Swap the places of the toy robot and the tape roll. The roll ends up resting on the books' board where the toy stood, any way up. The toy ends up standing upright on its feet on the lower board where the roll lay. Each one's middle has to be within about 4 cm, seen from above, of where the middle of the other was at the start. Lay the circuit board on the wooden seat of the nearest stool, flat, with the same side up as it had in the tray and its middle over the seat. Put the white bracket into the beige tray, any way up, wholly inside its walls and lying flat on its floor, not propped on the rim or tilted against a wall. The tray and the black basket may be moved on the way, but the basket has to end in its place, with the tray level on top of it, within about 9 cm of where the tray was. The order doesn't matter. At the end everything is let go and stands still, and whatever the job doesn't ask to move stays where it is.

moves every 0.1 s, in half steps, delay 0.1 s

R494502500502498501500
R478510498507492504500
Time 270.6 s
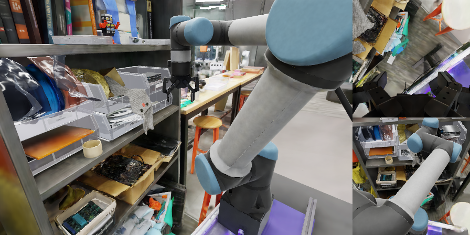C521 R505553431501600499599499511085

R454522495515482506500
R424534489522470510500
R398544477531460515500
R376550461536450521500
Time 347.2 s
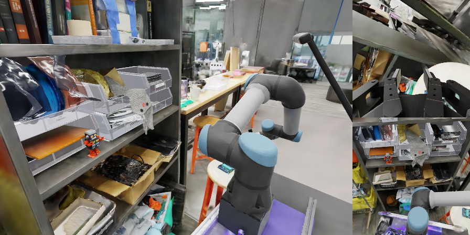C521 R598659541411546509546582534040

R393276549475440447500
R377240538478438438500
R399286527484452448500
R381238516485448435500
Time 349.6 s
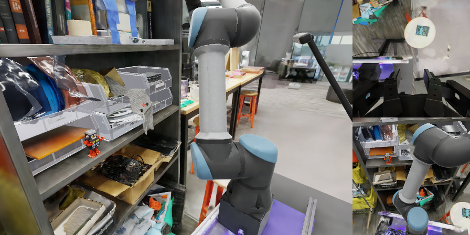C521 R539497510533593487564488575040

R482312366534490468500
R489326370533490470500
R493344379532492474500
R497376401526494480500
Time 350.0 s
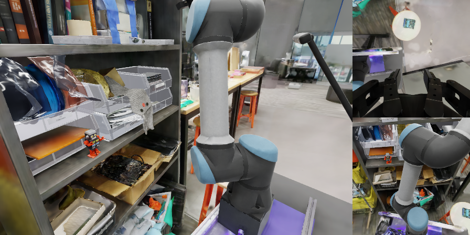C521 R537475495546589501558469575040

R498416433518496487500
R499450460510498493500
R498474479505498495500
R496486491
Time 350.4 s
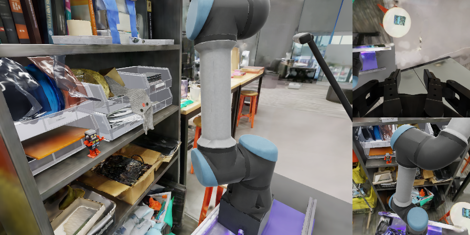C521 R537465487551586508555460574040

R497494495
R497496497
hold
hold
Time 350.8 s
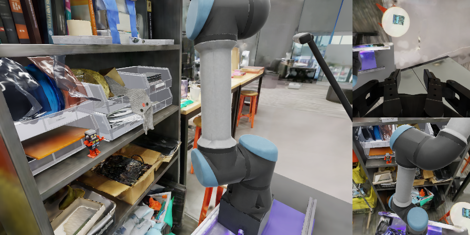C521 R537465486552585509554460574040

R490500499501500502500
R468504497507498506500
R431508493515496513500
R386514484523492521500
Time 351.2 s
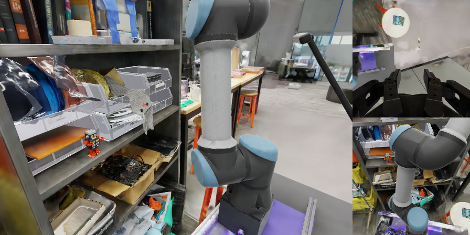C521 R534464486550586510555459573040

R338518471532488532500
R296522450537484544500
R259524425541480553500
R306520435533482545500
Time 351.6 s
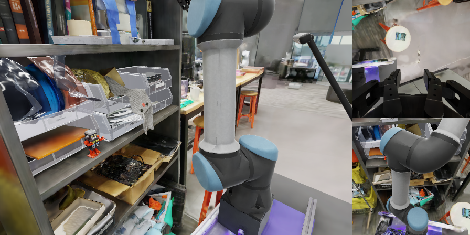C521 R514466482537589525557456570040

R289520409531480552500
R277518378529476560500
R321516397522480548500
R302514363521476558500
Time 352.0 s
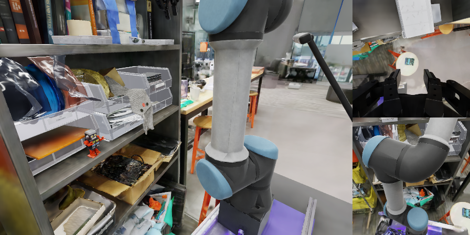C521 R488468470514590540560460569040

R297514330519472566500
R339512357514476554500
R332510323510472561500
R340510296505468564500
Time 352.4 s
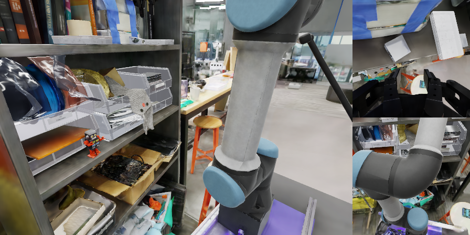C521 R467469453488587547561469573040

R377508332502474551500
R382508308499470554500
R396506296495468555500
R407506284492466556500
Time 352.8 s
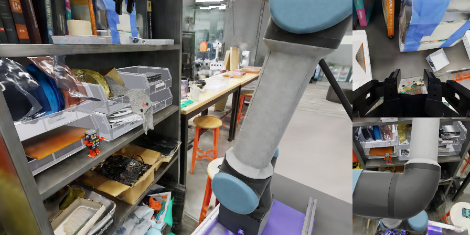C521 R451469430463581545558482580040

R423506287491466554500
R443506313489470545500
R461506358491478533500
R477506406494486521500
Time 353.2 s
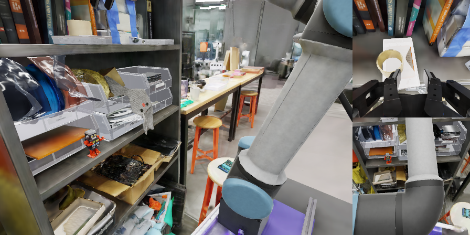C521 R442469406441572536549496587040

R488506447495492511500
R493506473496496505500
R495506488
R497506495
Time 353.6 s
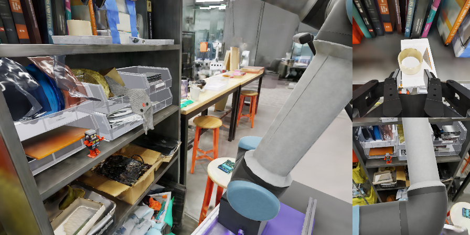C521 R441469399436570533546500589040

R496506499
R498506499
R498504501
hold
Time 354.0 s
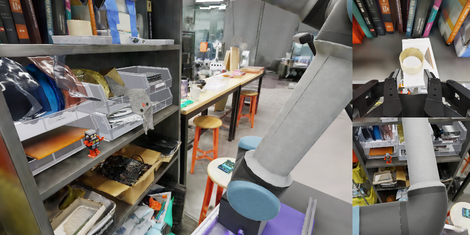C521 R440470399436570533546500589040

hold
hold
hold
R492508506502500501540
R483514510502500501540
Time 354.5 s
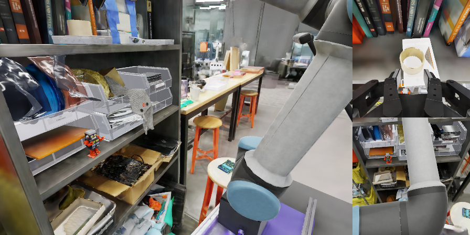C521 R440470399436570532546500589040

R475520514502500501540
R468526516500500500540
R466528517500500500534
R465530519500500500519
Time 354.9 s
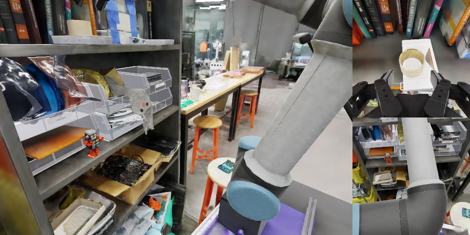C521 R437472400436569533546500589077

R463530519500500500506
R463530519
R463530519
R466528517
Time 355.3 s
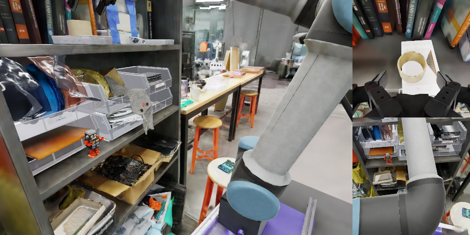C521 R433476403436569533546500589082

R473524515
R475522514
R478522512
R478522510
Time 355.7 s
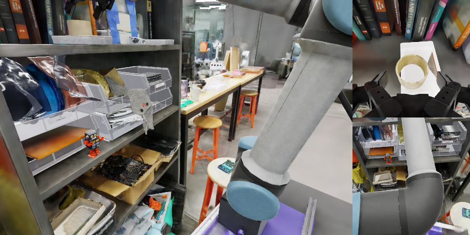C521 R430478404436569533546500589082

R478520510
R480520511
R483516508
R485516508
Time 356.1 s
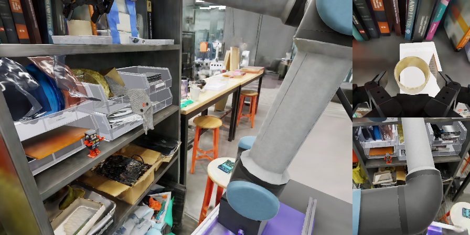C521 R427481406436569533546500589082

R486514506
R486514506
R488512507
R488510505
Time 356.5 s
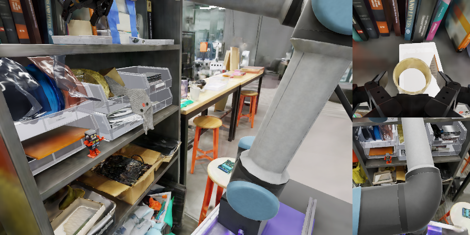C521 R426482406436569533546500589082

R490510506
R493508504500500500460
R493508504500500500460
R495506503500500500460
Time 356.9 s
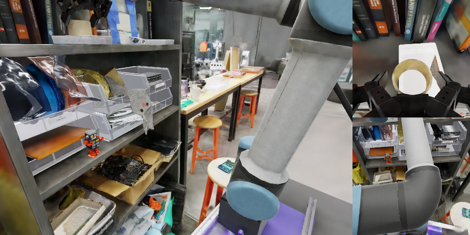C521 R425483407436569533546500589082

R496504501
R498504501501500498460
R498504499501500498460
R498504499501500498460
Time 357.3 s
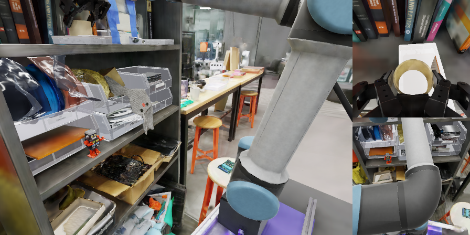C521 R424483407436569533546500589062

R500502500501500498460
R503492505
R508482509
R508482509
R509482507
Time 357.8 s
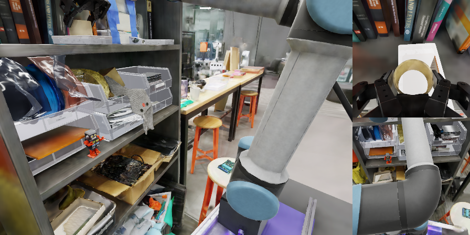C521 R425483408436570533546500589062

R505486504
R504490501
R502492501
R502492501
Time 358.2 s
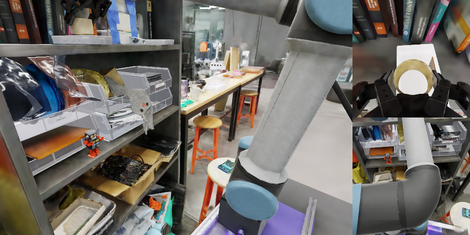C521 R425482408437570533546500589062

R502494501
R502494501
hold
hold
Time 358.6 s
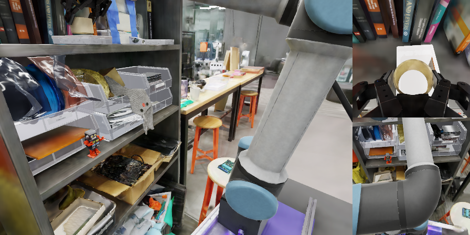C521 R425481408436570533546500589062

R508500509
R513500518
R521502529
R524504534
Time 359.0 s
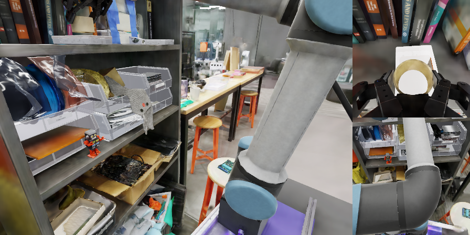C521 R426480410436569533546500589062

R527506537
R527506537
R527508537
R526508539
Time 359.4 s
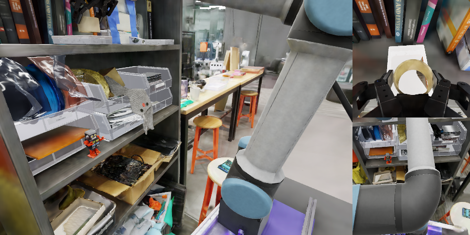C521 R429480414436569533546500589062

R526508539
R528508541
R528508541
R526508539
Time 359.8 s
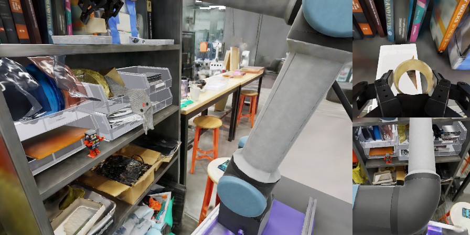C521 R433480419436569533546500589062

R526508539
R526508539
R526508539
R528508539
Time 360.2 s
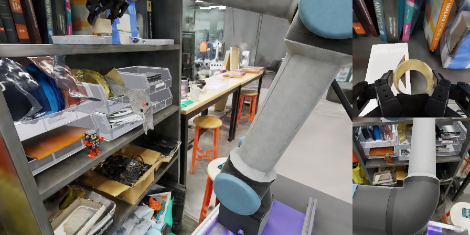C521 R436480424436569533546500589062

R528508539
R527508537
R525516536
R521524535
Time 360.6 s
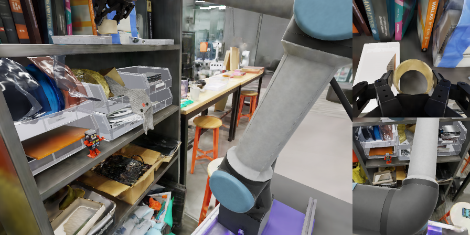C521 R439480428436569533546499589062

R518528532
R512532524
R508536517
R506538510
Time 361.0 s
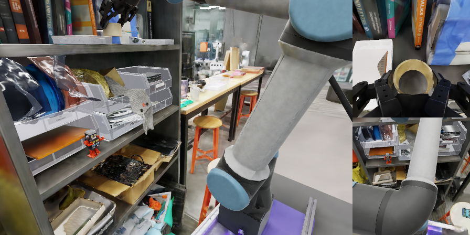C521 R441483432436569533546500589062

R502538507
R501534504
R501528502
R499522502498500499514
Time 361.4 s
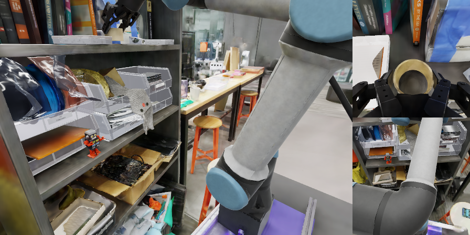C521 R442487433436569533546500589062

R500518500498500499514
R500514500498500499514
R500510500500500500514
R500508500500500500514
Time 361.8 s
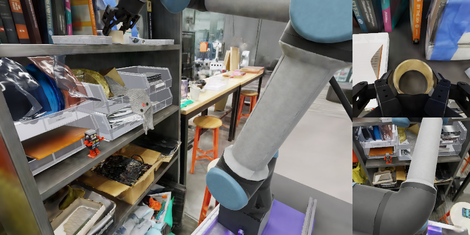C521 R442488433436570533546500589075

R500506500
R507498498
R515488492
R522478490
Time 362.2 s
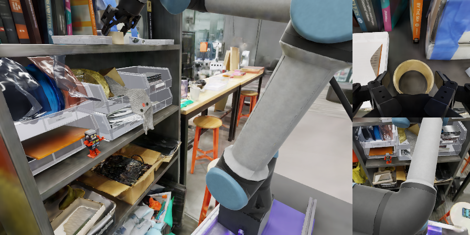C521 R442488432436570533546500589076

R529472485
R532468484
R532464484
R532464482
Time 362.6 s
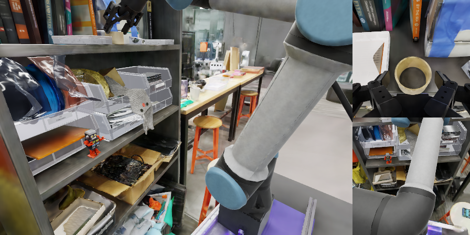C521 R445486431436570533546500589076

R532462482
R527468487
R519476491
R512484495
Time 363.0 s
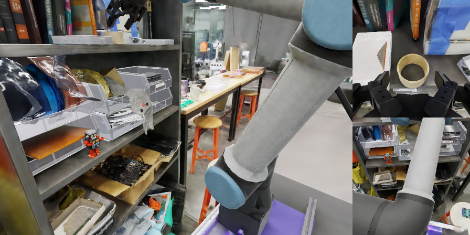C521 R449482429436570533546500589076

R505490497
R502494499
R501494498
hold
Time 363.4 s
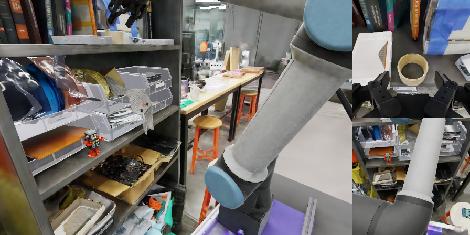C521 R450481429436570533546500589076

hold
hold
hold
hold
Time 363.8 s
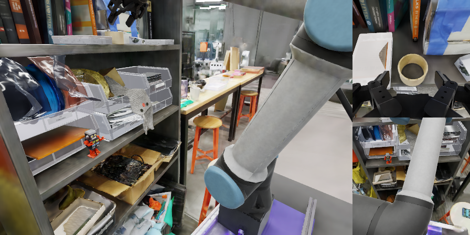C521 R450480429436570533546500589076

hold
R501504504
R506506516499496496500
R514510533498490491500
R522514554498484487500
R533516574496476484500
R543514591496472484500
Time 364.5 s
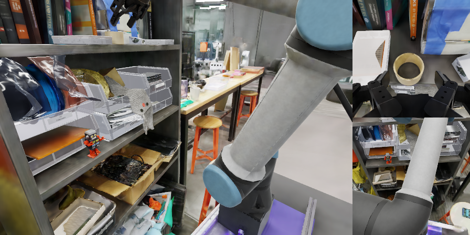C521 R452482433438572530541499591076

R554510603495468488500
R564504612494466492500
R572496614494464498500
R578488614496466505500
